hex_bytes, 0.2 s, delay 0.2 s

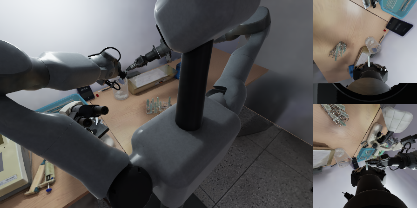R -159 462 767, -88 42 -23, -11 -64 -76, 10. L -177 482 751, 11 64 76, -84 -35 42, 10. Camera 733, 0 69 73, 100 0 0

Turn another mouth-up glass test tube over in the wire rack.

7FE802804800800800B0B800800800800800800FFF
